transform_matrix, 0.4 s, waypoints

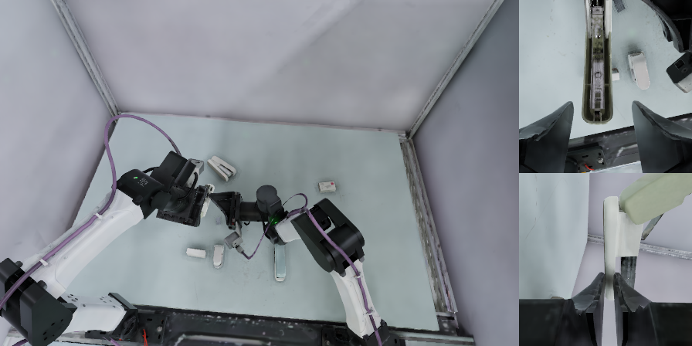R 353 125 99, 1 99 -11, -13 11 98, 9. L 251 168 177, 36 -14 -92, -19 -98 8, 55. Camera -84 -28 938, 54 2 -84, 7 -100 2
right matrix: -0.991 -0.134 0.007 0.353 -0.008 0.110 0.994 0.125 -0.134 0.985 -0.110 0.099; gripper: 0.009
left matrix: 0.912 -0.191 0.363 0.251 -0.149 -0.979 -0.142 0.168 0.382 0.075 -0.921 0.177; gripper: 0.055

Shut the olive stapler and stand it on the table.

right gripper: 0.000
left matrix: 0.909 -0.208 0.362 0.250 -0.151 -0.972 -0.180 0.169 0.389 0.108 -0.915 0.179; gripper: 0.056
